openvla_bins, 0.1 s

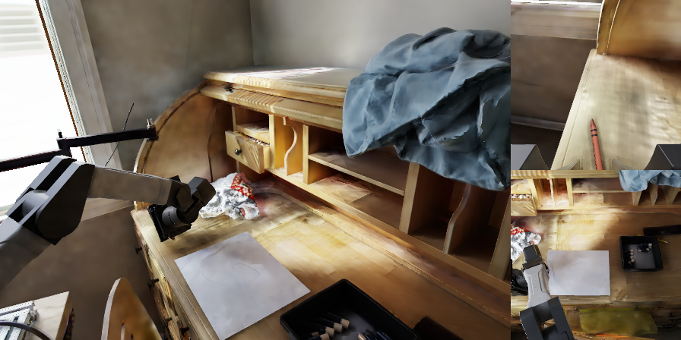R -252 186 884, -56 24 79, 73 -30 61, 36. Camera 512, -7 -92 -39

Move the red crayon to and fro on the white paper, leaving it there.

128 128 128 128 128 128 127
